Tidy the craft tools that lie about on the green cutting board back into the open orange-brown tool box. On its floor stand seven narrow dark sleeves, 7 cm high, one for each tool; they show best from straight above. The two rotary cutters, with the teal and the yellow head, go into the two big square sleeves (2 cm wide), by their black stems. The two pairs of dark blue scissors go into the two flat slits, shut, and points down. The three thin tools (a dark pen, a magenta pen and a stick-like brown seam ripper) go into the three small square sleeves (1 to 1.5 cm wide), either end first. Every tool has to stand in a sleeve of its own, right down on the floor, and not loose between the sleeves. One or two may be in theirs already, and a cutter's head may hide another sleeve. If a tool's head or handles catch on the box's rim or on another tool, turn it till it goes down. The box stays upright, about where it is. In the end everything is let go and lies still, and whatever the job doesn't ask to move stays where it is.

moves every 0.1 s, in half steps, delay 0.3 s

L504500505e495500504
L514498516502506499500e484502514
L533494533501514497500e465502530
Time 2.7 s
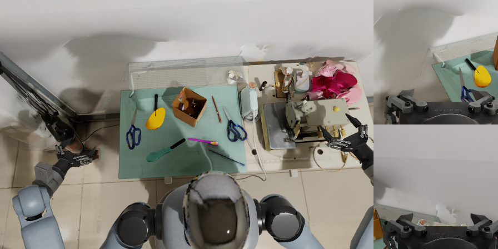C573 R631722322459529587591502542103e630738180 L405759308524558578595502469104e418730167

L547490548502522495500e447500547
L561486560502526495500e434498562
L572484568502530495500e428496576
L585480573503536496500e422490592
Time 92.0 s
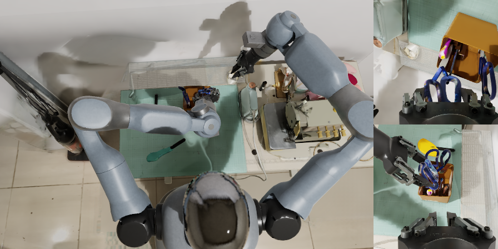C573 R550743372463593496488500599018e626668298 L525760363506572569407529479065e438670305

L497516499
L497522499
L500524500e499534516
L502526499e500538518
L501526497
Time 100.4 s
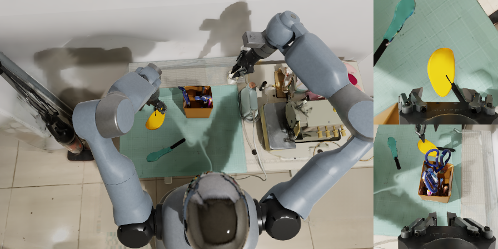C573 R550743372463593496488500599018e626668298 L469790352500600500416500554074e456646293

L497512495498500501511
L495522489500500500511
L494528487500500500508e476516509
L493528486e469518508
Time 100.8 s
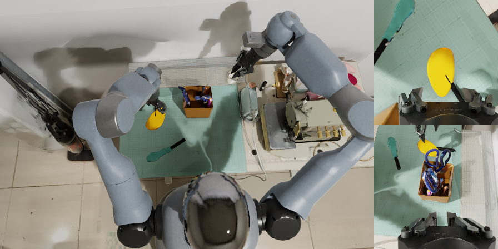C573 R550743372463593496488500599018e626668298 L469791352500600499416500554077e455647294

L496528486
L496528486
L494526487
L492526488
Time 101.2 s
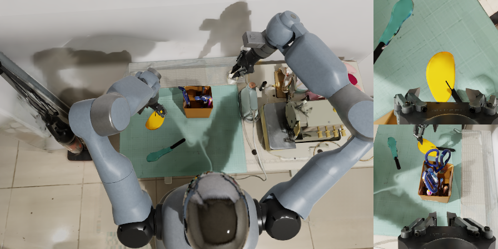C573 R550743372463593496488500599018e626668298 L468796349500600499416500554084e452649295

L492528488e475518507
L491530486e471520509
L496528486
L497526488
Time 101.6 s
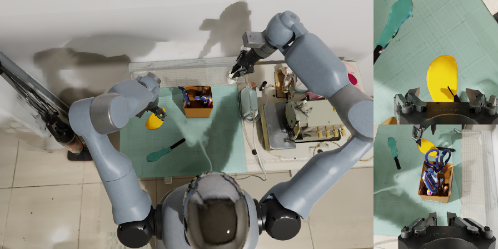C573 R550743372463593496488500599018e626668298 L466801347499600500416500554084e451652297

L494528487
L492526488
L494528492e480522509
L497528499e479524512
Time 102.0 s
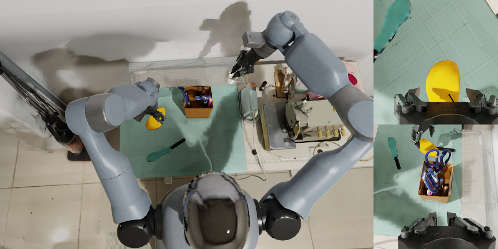C573 R550743372463593496488500599018e626668298 L466807345500600500416500554084e447655299

L502528499
L501524502
L499520503
L500510504500502500460
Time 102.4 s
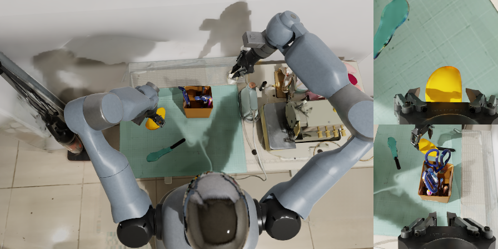C573 R550743372463593496488500599018e626668298 L465812343500600499416500554084e445659301

L498502505502502499460
L500500504502500499460e490502498
L501500502500500500460
L501500502500500500460
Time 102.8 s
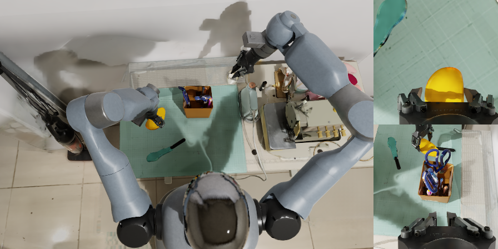C573 R550743372463593496488500599018e626668298 L465815343500600499416500554058e445661303

L501500502500500500460
L501490502
L499480503
L499470503
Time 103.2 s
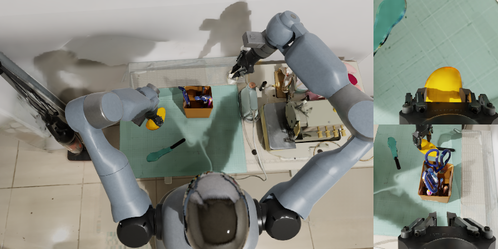C573 R550743372463593496488500599018e626668298 L465815343500600499416500554058e444661302

L500468500
L500468500
L500468500
L500476500
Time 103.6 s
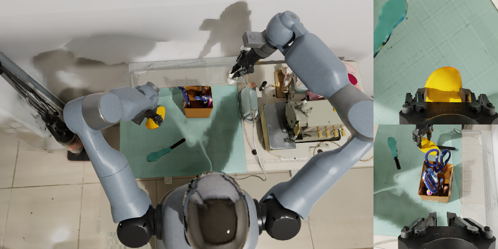C573 R550743372463593496488500599018e626668298 L465810344500600499416500554058e444658300

L502488499
hold
hold
hold
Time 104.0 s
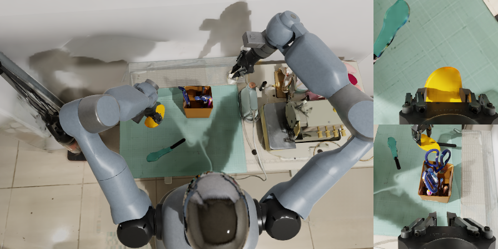C573 R550743372463593496488500599018e626668298 L465806344500600499416500554058e443655298

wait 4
L496498500502498499490e493498494
L484490499502490495490e478494486
L471480496505478491490e460488470
L457472494505466487490e440484453
L452468487505458482490e424484438
L449464482507450477490e412488422
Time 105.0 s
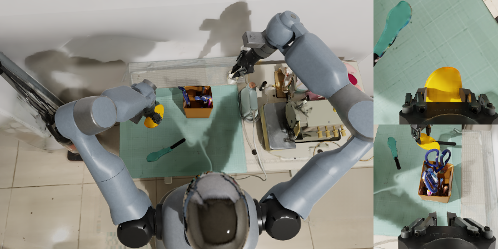C573 R550743372463593496488500599018e626668298 L462804343503600501412502548058e438654294

L459462473506446471490e402494405
L473464466505442464490e396508392
L494468463505438458490e394524384
L517470461501438451490e398542378
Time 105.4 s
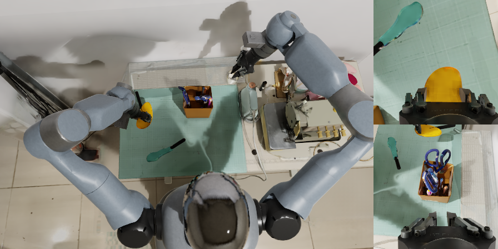C573 R550743372463593496488500599018e626668298 L453796340518598508403517516058e422653279

L543470460499442445490e403562378
L568466466497446442490e411584381
L596460468494452436490e421602389
L617450471492458431490e434618403
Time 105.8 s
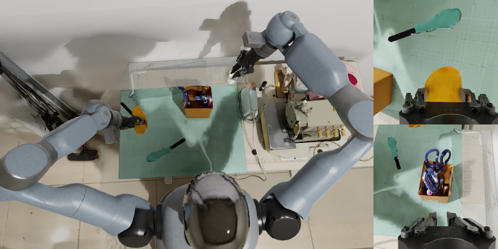C573 R550743372463593496488500599018e626668298 L455790333543587523417549474058e401662256

L633438473489466430490e446630419
L643424475487476431490e460636439
L646410473487486431490e474636459
L641402471487492435490e486632476
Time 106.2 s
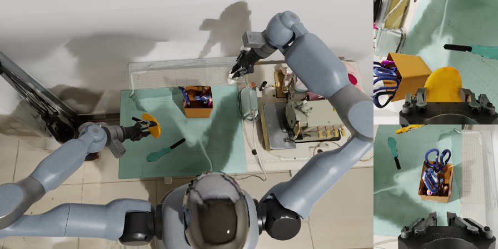C573 R550743372463593496488500599018e626668298 L478781327570561537460576449058e387684236

L631398465486500442490e495624489
L618396460487506449490e503610501
L599404462490508456490e508592507
L576420464493508466490e510574511
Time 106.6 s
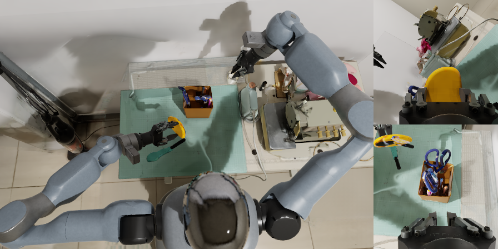C573 R550743372463593496488500599018e626668298 L506761321588528538501580439058e383709229

L554440470493508477490e510552511
L531464481496504486490e506530508
L512486492e502510504
L504498498
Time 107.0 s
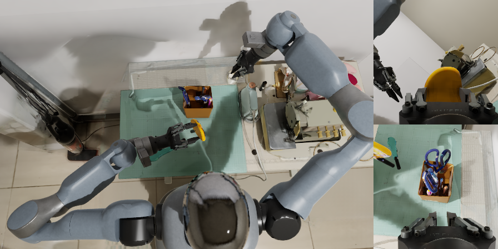C573 R550743372463593496488500599018e626668298 L522745315595507532517573434058e384725230

hold
hold
hold
hold
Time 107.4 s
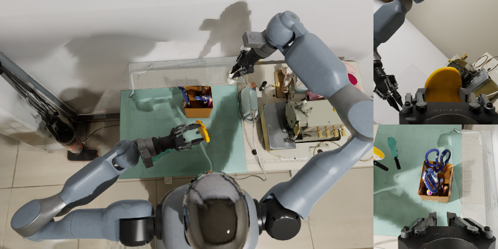C573 R550743372463593496488500599018e626668298 L524743314595505531518573434058e385729231

L501502506499498498490e503510501
L506504526498490496490e507532506
L511506552497478493490e516560510
L514504571498470490490e527584514
L515504584497464488490e540602519
L516502590496460486490e553612524
L514498586495458485490e566614527
